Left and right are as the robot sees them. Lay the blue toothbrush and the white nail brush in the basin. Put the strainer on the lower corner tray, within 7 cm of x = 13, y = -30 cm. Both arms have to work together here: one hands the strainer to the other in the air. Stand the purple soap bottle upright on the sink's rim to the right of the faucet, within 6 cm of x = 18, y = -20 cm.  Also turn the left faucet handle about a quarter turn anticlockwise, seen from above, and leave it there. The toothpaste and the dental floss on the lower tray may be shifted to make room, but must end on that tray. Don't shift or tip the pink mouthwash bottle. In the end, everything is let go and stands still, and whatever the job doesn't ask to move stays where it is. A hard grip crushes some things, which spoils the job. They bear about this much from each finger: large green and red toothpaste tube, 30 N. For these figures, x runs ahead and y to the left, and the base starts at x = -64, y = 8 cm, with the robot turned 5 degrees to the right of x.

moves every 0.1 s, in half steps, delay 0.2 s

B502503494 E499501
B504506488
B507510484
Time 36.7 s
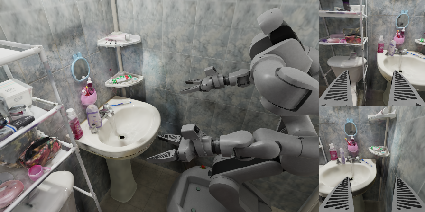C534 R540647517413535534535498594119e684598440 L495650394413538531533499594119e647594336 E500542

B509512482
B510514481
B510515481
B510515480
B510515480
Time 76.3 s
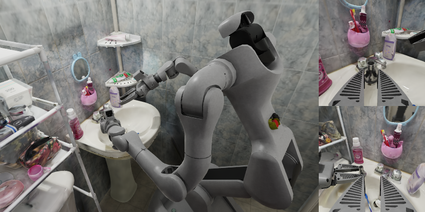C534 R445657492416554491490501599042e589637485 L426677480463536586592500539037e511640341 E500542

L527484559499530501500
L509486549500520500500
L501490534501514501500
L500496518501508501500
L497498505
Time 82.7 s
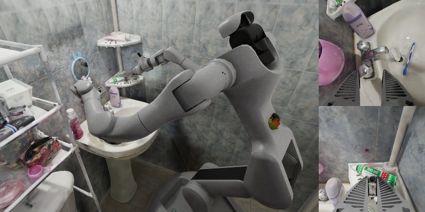C534 R441651569423552537542497591021e570626493 L409679493492583555576541450065e456599372 E500542

R501508499 L497496505
R501508499 L496498504
R501506499 L497498503
R500506497
R500506497
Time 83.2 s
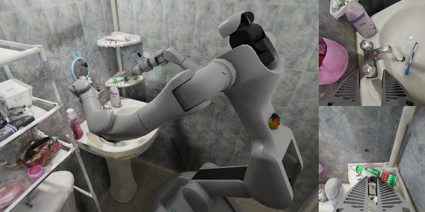C534 R441651569423552537542497591021e571626493 L407679494492583556576541450065e456598373 E500542

R500506497
R501504499
hold
hold
hold
hold
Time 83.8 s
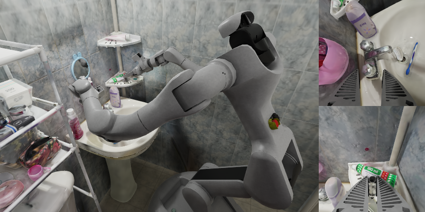C534 R441652569423552537542497591021e571626493 L407679494491583556576542450065e456598373 E500542

R500500500500500500526
R500500500500500500526
R500500500500500500515
hold
hold
hold
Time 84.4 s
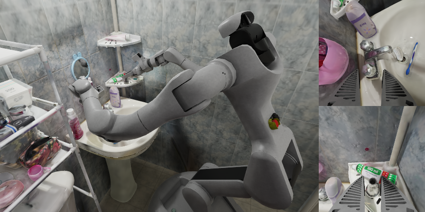C534 R441652569423552537542497591045e571626493 L407679494491583556576542450065e456598373 E500542

hold
R500500500
R501500499
R517492492501500504500 L497506505
R536484486504500507500 L492512510
R555484472506502513500 L488520516
R564486461506502516500 L483526523497498500500
R572500443508506517500 L485526522499498501495e498488540
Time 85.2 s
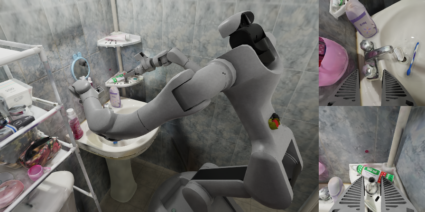C534 R445648567421547539542496590045e577630490 L406680496492583556576541450065e456597375 E500542

R577506433509510519500 L487520522501500501495
R563514441506510516500 L489512512500500500494
R548514457504508510500 L497508508
R525508477501504504500 L498504504500500500494
R509502492 L499502501500500500494
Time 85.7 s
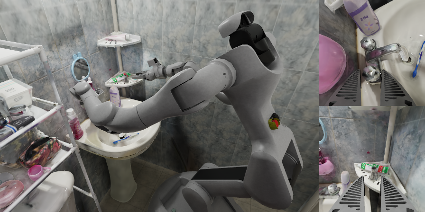C534 R462646555418532547549496587045e598643474 L404686500491583555577541450057e456596383 E500542

R503498503 L497502500500500500494
R501498504 L499502499500500500494
R501498504 L499500499499500501494
R501498504 L500502497499500501494
L500502497500500500495
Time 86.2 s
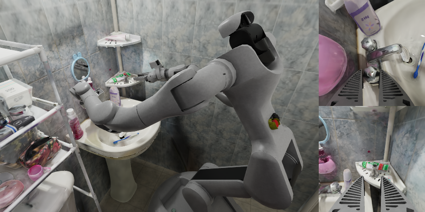C534 R464646553418531548550497587045e601644470 L404686501491583555577541451046e456596384 E500542

L500502497500500500495
L500502497500500500507
hold
hold
hold
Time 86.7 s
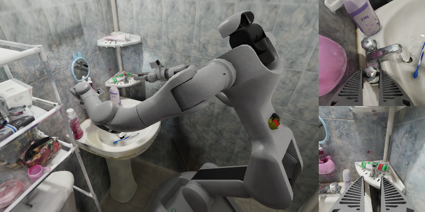C534 R464646553418531548550497587045e601644470 L404686501491583555576541450046e456596383 E500542

L500502500501496499500
L500502500502490496500
L500502500505480493500
L500504500507474493500
L500504500509466492500
L499506499510460491500
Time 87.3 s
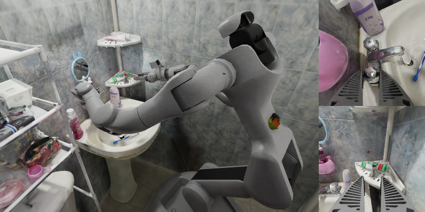C534 R464646553418531548550496587045e601644470 L404686501488582556582540459045e457598382 E500542

L499506499512456489500
L499506499512456489500
L499508499512456489500
L499508499512456489500
L499506499512458489507
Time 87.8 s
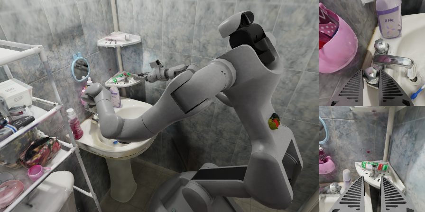C534 R464646553418531548550496587045e601644470 L403685502475577558594534495044e462609379 E500542

L499506499513458491500
L500506497515458489500
L500506497515458489500
L500508497515458489500
L503508497515458489507
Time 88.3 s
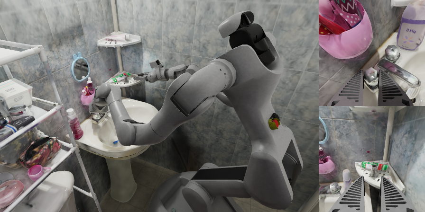C534 R464646553418531549550496587045e601644470 L402685502461573556591523534042e473621383 E500542

L503506497518458490500
L504506496518458490500
L504508496518460490500
L506506497518462490500
L507506499516466491507
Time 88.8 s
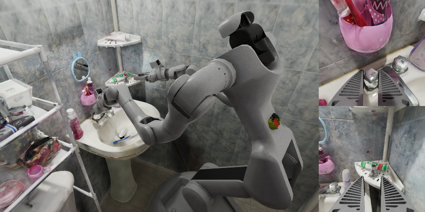C534 R464646554418531549550496586045e601644470 L401685502447568550573506568040e491632393 E500542

L506504500513472494500
L506504500509480495500
L506506500507486496500
L506506500503494497500e498504491
L506506500e488504487
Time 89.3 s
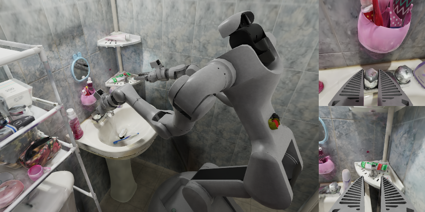C534 R464646554418531549550496586045e601644470 L400685502439566544554494584039e504635401 E500542

L503506497
L503506497
L503506497
L503506497
L504506496
L503506497
L503506497
L503506497499500499524
L503506497500500500524
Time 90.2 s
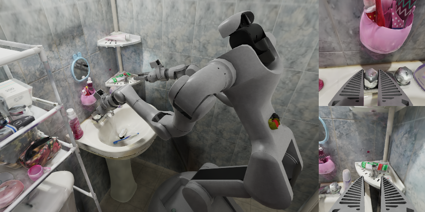C534 R464646554418531549550496587045e601644470 L400685501438565544552492585039e504635400 E500542

L499502499500500500512
hold
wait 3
L501498499
L503496497
L513484491
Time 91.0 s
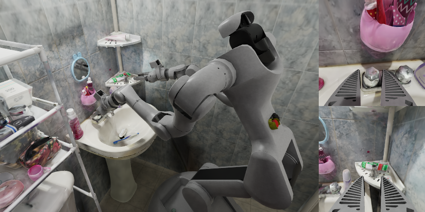C534 R464646553418531549550496587045e601644470 L401686501439566543552493585061e504635399 E500542

L523476484
L537462469505500506500e526528455
L545454454508498512500e539538433
L545458433506496516500
L550456436510498518500
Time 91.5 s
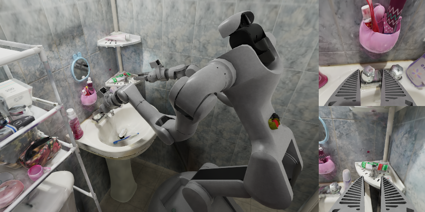C534 R464646553418531549550496587045e601644470 L407678498437563546553491584061e508638395 E500542

L538468450509498513500
L525482459505498509500
L511488479503500506500e505508463
L500494492e491502478
L493496493
